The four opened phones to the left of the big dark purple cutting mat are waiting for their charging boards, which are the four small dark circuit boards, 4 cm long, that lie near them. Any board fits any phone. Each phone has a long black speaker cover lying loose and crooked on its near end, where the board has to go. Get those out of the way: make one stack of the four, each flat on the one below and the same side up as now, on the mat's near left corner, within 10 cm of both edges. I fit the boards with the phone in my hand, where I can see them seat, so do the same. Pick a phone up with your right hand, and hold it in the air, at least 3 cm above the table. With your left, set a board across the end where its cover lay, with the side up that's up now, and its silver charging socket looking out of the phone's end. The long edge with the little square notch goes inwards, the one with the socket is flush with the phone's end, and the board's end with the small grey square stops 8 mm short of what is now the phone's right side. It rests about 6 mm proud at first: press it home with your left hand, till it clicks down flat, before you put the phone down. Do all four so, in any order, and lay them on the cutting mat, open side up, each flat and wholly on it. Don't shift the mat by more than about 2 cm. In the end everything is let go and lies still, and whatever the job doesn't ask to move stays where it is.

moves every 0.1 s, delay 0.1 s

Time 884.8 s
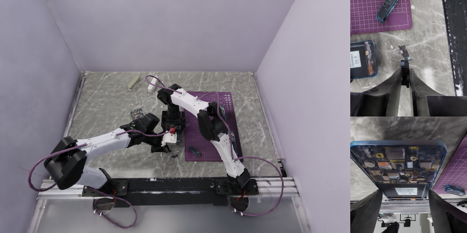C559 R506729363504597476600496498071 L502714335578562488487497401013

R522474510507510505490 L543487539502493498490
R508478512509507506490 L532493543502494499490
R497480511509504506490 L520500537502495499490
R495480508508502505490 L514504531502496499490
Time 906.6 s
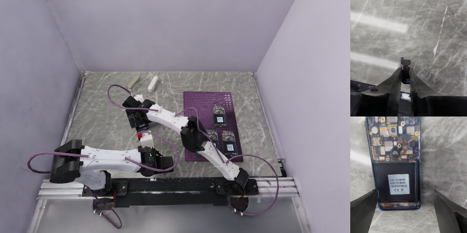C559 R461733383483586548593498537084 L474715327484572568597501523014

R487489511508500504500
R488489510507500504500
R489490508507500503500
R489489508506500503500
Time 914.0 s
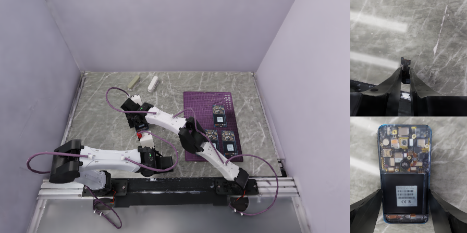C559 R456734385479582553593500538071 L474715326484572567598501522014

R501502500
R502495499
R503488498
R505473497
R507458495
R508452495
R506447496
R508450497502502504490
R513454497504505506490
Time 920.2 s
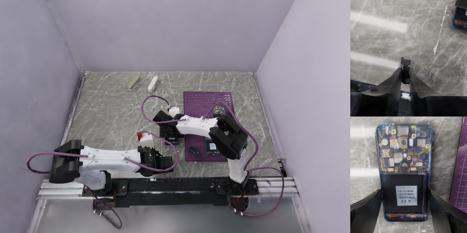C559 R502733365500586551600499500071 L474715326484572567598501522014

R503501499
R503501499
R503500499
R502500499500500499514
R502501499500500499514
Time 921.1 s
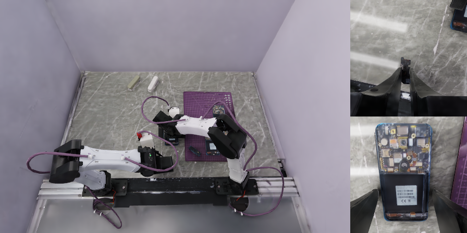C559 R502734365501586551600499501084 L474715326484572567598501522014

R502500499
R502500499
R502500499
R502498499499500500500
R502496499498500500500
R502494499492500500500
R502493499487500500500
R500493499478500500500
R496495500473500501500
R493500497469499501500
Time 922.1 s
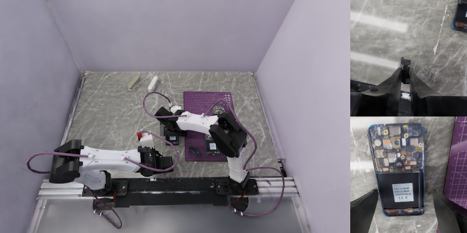C559 R504732366503591542600498499084 L474715326484572567598501522014

R496504491466498501500
R497504486464497501500
R497501485463497501500
R496500486465498502500
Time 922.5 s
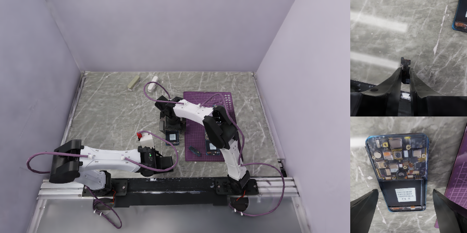C559 R503734368503599515600497498084 L474715326484572567598501522014

R497499485467498502500
R499500483474498501500
R499500483480498501500
R498500484487498502500
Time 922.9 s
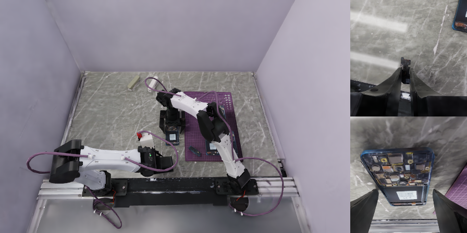C559 R503736368503600491600497498084 L474715326484572567598501522014

R496501489491499502500
R495502493494499502500
R495504494495500502500
R495504495495500502500
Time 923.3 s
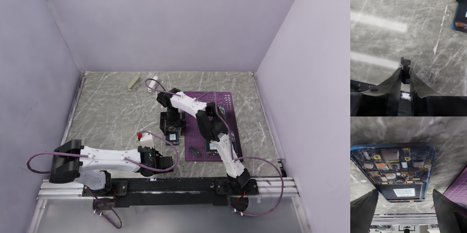C559 R504736366503599486600497500084 L474715326484572567598501522014

R495504495495500502500
R495504496495500502500
R495504496496500502500
R495504496496500502500
R496503497497500501500
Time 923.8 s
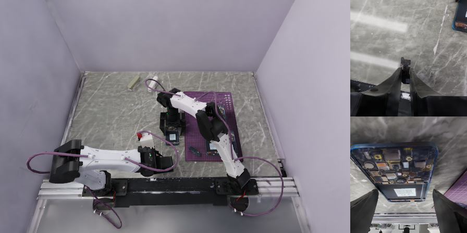C559 R503736366502599484600498500084 L474715326484572567598501522014

R497503498
R499502499
R500502500
hold
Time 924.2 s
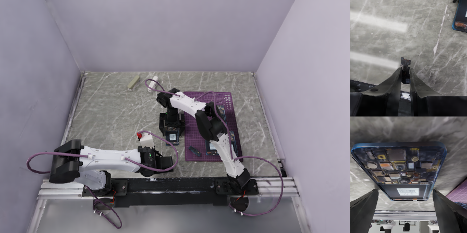C559 R502736365500598481600499500084 L474715326484572567598501522014

hold
R500502500500500500488
R500502500500500500488
R500502500500500500490
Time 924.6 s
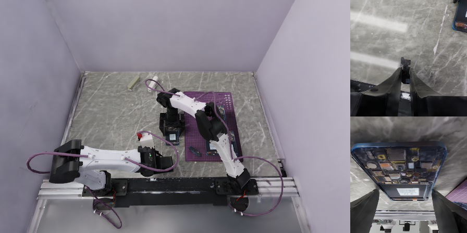C559 R502736365500598481600499500077 L474715326484572567598501522014

R500502501
R500502501
R500502501
R500502501501500500460
R500502501501500500460
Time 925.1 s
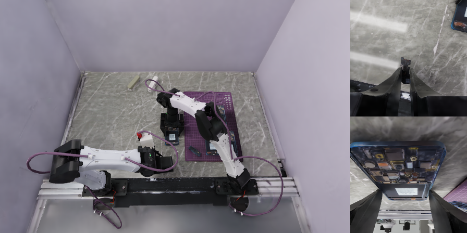C559 R502736365500598480600499500072 L474715326484572567598501522014

R500502501501500500460
R501501501500500499460
R501501500500500499460
hold
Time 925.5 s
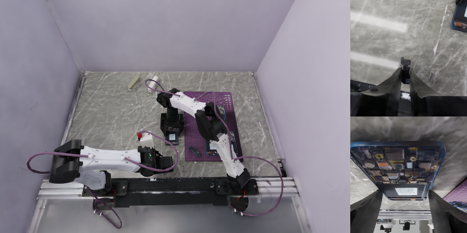C559 R502736365500598480600499500071 L474715326484572567598501522014

hold
R500494501
R500486501
R500470501
R500455502
R500449501
R501449498
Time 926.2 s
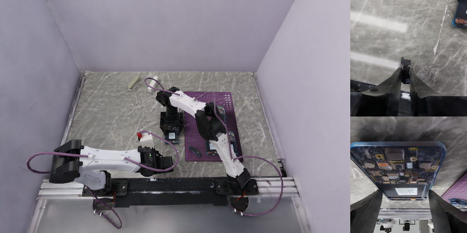C559 R501733366501598481600499500071 L474715326484572567598501522014

R507462493499506499490
R512471490498512499490
R517475490498527500490 L503499504500498500490
R522471493500541501490 L506498508500496500490
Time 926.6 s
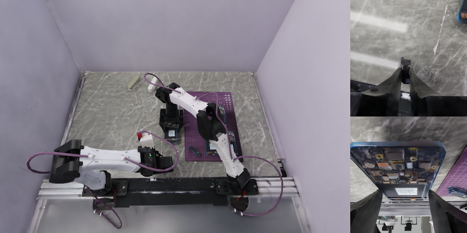C559 R503729365503598480600496496071 L474715326484572567598501522014

R521463500504554503490 L518494523501488500490
R517458506508562505490 L530490538501481500490
R511462506509561506490 L542486553501473499490
R508470505507558507490 L545485559501470499490
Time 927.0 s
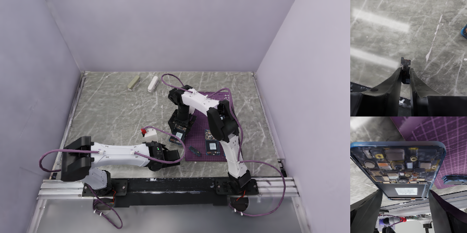C559 R514727363500598479588490453071 L480713333476572565595502532014

R501481505506545507490 L542488553501474499490
R496489507505533507490 L536491545501478500490
R492490508504520507490 L527497530500486501490
R491487507504512507490 L523499523499492502490
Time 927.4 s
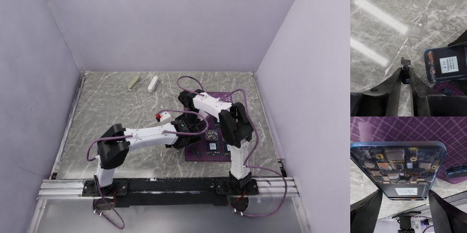C559 R517728362494599485562492422071 L496711350463572559584499554014

R492482505503508507490 L515504516499495502490
R494480503502505506490 L511507512499497502490
R496479501502504505490 L505510508499497501490
R496479500501503505490 L502511506
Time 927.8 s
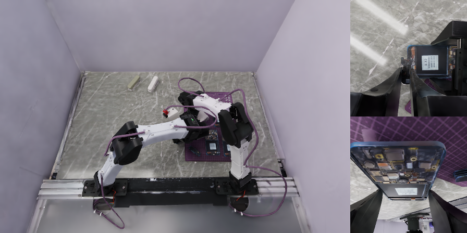C559 R516729364491599487558495419071 L502712355459571557582501557014

R497479500501503505490 L501510505
R497480500501503505490 L501509505
R498482500502502504490 L502508505
R499488498 L502508505
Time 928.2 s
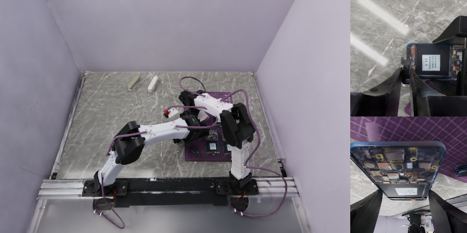C559 R515726364488599489556498417071 L502713355459571557582502558014

R500497497 L501508504
R501503497 L501507504
R501505497 L501507504
R501505498 L501506504
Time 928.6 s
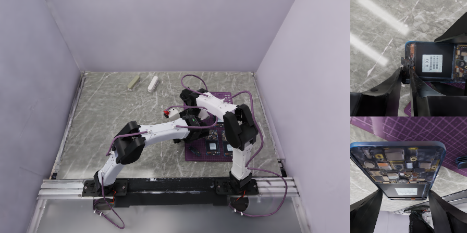C559 R515722364485598490555500417071 L503714356458571557582502558014

R501505499 L501504502
R501505499 L501502501
R500505499
R501505499
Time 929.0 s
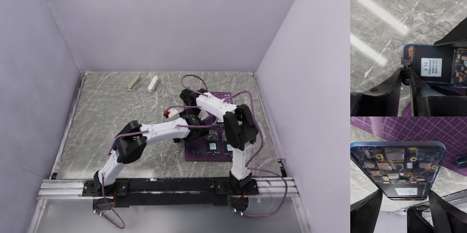C559 R515722364486598490555500417071 L503715357458571556581501559014

R500504499
R500504499
R500504500
R500503500
R500503500
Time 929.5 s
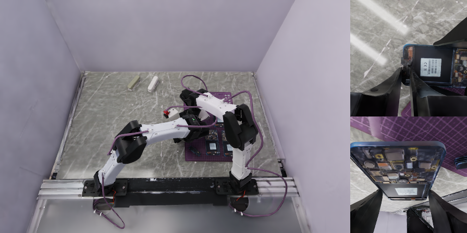C559 R515723364486598489555499417071 L503715357458572556580501559014

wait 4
L501501500
L502503500
L502506500
L503508500
L503509500
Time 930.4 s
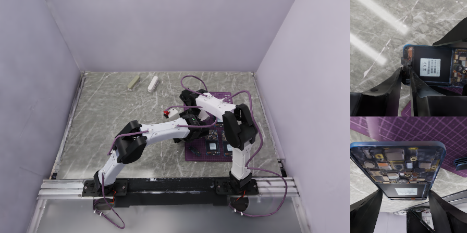C559 R515724364486598489555498417071 L503715357458572556580501559014

L502509499
L501507499
L500506499
L500505498
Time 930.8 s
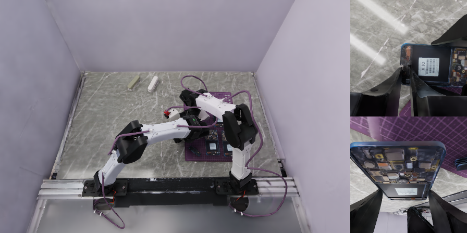C559 R515724364486598489555499417071 L504716357459572556580500559014

L499505498
L499505498
L499505498
L499504498
L500502499
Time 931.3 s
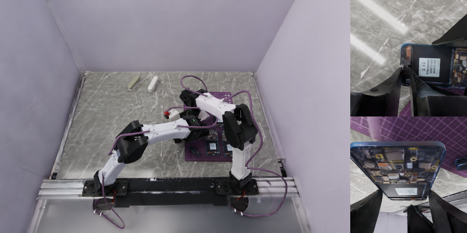C559 R515724364486598489555499417071 L503717357458572556580501559014

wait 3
L500500500
L500501500
hold
L500502500
L500502500500500500514
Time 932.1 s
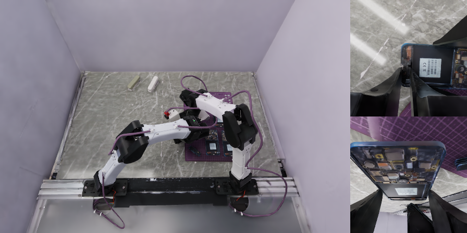C559 R515724364486598489555499417071 L503718357458572556580501560014

L500502500500500500511
L499502500500500501510
L499502499
hold
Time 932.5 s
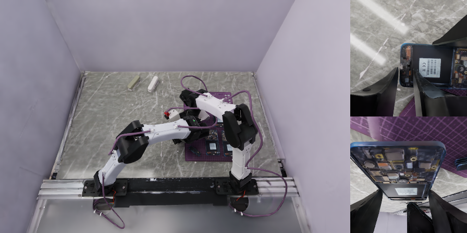C559 R515724364486598489555499417071 L504718357458572556580501560025

hold
L499498500
L499497500
L499491500
L499486500
L499483500
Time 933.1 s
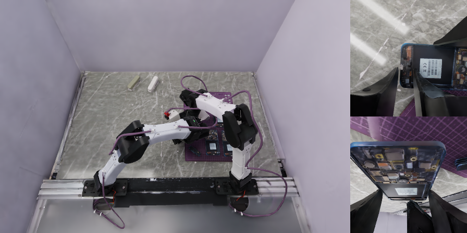C559 R515724364486598489555499417071 L503719357457571556580501560025

L500480501
L502482501
L502485501
L501487501
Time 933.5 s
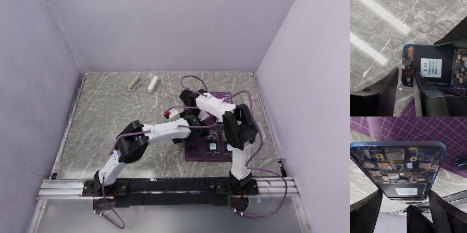C559 R515724364486598489555499417071 L503717357457571555580502560025

L502488501
L502488501
L503488501
L502492502501500498475
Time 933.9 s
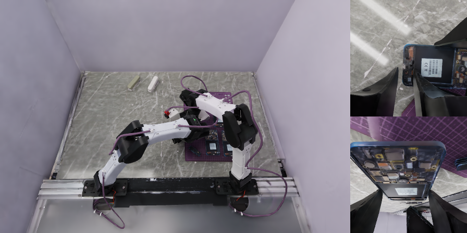C559 R515724364486598489555499417071 L503716357457571555580503560025

L500497501501500499475
L499504501500500499484
L499508501
L499511501
